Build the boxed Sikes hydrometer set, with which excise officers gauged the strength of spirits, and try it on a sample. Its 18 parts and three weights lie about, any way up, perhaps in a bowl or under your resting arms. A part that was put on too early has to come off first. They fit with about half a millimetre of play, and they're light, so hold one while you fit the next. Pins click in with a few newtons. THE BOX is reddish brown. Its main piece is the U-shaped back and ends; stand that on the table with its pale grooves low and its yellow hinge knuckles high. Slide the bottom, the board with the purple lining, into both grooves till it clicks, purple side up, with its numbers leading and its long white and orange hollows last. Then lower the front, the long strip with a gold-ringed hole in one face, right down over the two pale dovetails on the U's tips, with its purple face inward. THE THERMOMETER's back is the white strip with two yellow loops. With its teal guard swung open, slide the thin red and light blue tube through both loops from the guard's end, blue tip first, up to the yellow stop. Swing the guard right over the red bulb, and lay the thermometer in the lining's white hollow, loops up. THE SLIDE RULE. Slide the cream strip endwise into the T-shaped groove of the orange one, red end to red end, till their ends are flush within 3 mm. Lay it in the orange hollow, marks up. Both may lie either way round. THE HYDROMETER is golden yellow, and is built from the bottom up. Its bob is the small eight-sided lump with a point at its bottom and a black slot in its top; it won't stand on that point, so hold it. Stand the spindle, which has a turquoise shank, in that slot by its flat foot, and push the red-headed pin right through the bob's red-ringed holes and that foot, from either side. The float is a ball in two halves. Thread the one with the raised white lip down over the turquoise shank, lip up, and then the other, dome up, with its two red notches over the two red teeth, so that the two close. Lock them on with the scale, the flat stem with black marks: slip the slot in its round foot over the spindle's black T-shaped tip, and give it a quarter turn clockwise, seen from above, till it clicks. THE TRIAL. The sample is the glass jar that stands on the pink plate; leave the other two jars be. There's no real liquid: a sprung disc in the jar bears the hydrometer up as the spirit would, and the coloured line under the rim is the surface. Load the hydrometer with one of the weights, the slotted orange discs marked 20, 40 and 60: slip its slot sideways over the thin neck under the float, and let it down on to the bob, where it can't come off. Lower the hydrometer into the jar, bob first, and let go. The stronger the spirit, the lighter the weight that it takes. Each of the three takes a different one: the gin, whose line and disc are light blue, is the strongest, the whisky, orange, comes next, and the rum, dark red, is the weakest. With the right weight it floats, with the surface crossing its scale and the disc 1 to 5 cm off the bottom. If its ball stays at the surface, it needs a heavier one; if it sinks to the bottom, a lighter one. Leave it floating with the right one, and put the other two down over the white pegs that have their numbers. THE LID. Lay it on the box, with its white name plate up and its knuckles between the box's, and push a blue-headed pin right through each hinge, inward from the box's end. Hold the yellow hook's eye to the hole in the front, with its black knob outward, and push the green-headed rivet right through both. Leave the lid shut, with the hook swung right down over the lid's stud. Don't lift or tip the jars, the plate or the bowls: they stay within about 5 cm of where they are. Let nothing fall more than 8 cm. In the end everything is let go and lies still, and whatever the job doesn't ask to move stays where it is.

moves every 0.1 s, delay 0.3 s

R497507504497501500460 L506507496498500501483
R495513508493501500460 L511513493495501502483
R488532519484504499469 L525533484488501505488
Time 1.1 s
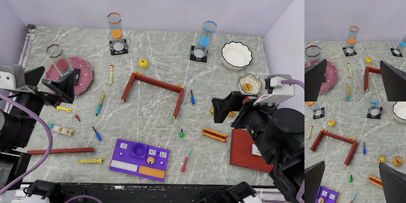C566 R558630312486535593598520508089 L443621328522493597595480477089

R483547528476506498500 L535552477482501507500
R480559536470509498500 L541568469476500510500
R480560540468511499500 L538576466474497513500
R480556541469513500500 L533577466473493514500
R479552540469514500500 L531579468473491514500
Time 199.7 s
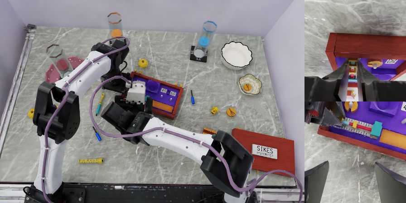C566 R492693329505563577600500494075 L486702349512599496528500596013

L500496500
L500497499
L500498499
hold
hold
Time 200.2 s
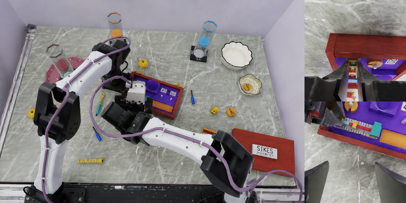C566 R492693329505563577600500494075 L486702349511599496529500596013

L500498499
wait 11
R507500498500504502479 L500499500500500499514
R515500496499509503479 L500499500500500500508
R538501491496522507485 L500499500500500500507
R560500487493533510500
R582496483492545513500 L499490503
R593492480491553516500 L499481504
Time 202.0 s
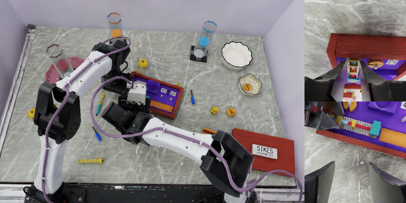C566 R494695328507565576599501489054 L486702348511599495529501596021

R597492476491557517500 L499462503
R597497471489558518500 L500446502
R598501467487559517500 L493454503511509508500
R596503465487559517500 L487469504519519516500
R594503463486558517500 L477492506527528526500
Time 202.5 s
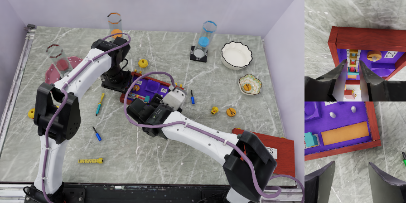C566 R525694323535575557575514436054 L486694350511599497529500596021

R591503461486557517500 L474504513534535531500
R584502461486554517500 L474508523540539533500
R576502461486550516500 L473506535545540533500
R556503465487539513500 L476501545548539532516
R538503469488529511500 L479496550549538530516
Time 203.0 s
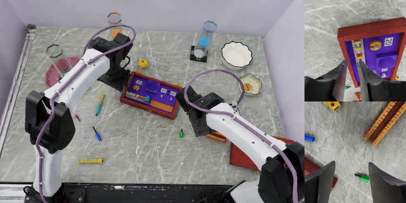C566 R563694315544588517508515401054 L479690347491598519556489582021

R519503474490518508500 L483490551548535528512
R508502478492511507500 L486485551547533526500
R503501481493506505500 L489480549545531524500
R500501483494504503500 L492476547544529523500
R499501484495502502500 L494472543540524519500
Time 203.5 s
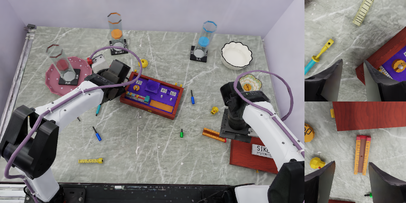C566 R581694308535593494469506405054 L468699352483576563590487540036

R498500485495502502500 L496469538536520515500
R499500485495502502500 L496467534530514510500
R499500485495502502500 L497471528524510506500
R499500487496502501500 L500478521518507504500
R500500490497501501500 L502486514513505502500
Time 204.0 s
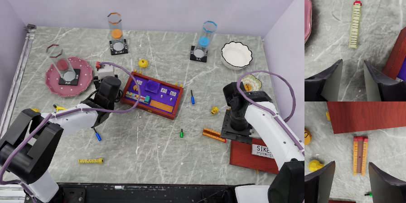C566 R581694307533594493467504406054 L465700359494549587600498508036

R500500495 L501491510509503501500
L500495508507501500500
L500497506505501500500
L500498506505501500500
L499498505504500499500
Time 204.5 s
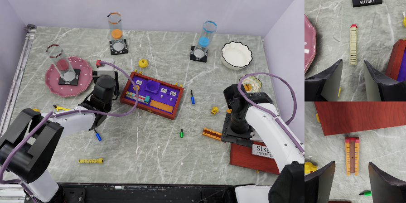C566 R580694304532594489466500406054 L465695363498538592600501502036

L500496505504500499500
L501493505504500498500
L501493504503500498500
L501496502
hold
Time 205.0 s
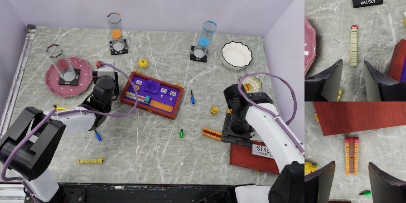C566 R580694304532594489466500406054 L465695364498536593600501502036

hold
hold
R501503502502500504494
R503506503504500509494
R504510504506500513495
R502512507508498515500
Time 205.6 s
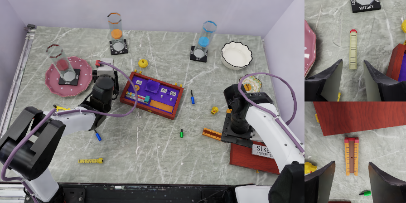C566 R580694304531594488465500406053 L465694365499535594600500502036

R498514509507496512500 L499508501500500500494
R495516510506495508500 L499515502500499500494
R494511511505495505500 L499514502
R495511511505496503500 L498516503
R497512510504497502500 L498512504
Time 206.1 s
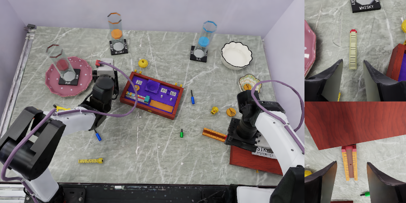C566 R583699302519598491462499408049 L465695365499535594600500502031

R497513508503498501500 L498510505
R498512508502498501500 L499510504
R498511508 L500508504
R498511508 L500507505
R498510507 L500506505
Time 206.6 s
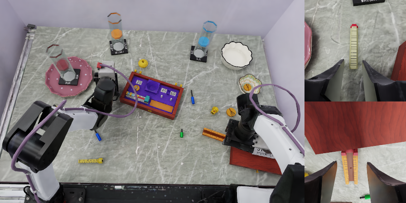C566 R583703302517598493464500407049 L465701366498536593600501502031

R498509506 L500506505
R498509506 L501504505
R498507506 L501501505
R498505506 L501499504
R498503506 L501497504
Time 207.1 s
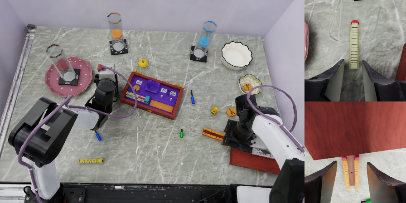C566 R583706303517598494464501407049 L465705366497536593600501502031

R498502505 L501496504
R498502505 L501497504
R498502505 L501497503
R498502504 L501498503
R498501503 L501498503
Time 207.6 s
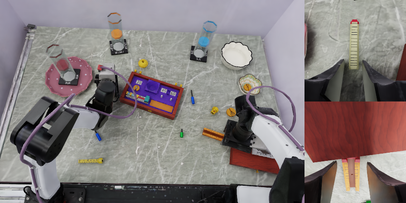C566 R583707303517598494464501407049 L465705367498536593600500502031

R499500503 L500498502
L500498502
L500498502
L501498501
L501498501
